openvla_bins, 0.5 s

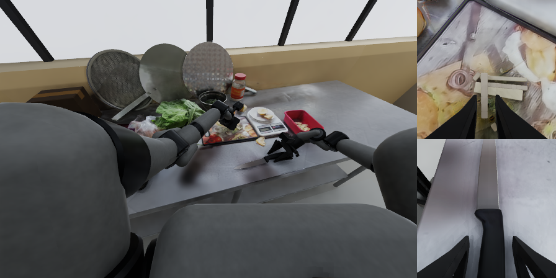R 304 83 625, -73 61 30, -31 -69 66, 45. L 147 -77 767, 47 22 86, 69 52 -51, 19. Base. Camera 523, 0 -69 -72

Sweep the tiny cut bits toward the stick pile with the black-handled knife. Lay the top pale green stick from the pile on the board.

128 127 127 128 127 127 0 128 128 129 129 127 126 12 128 128 128
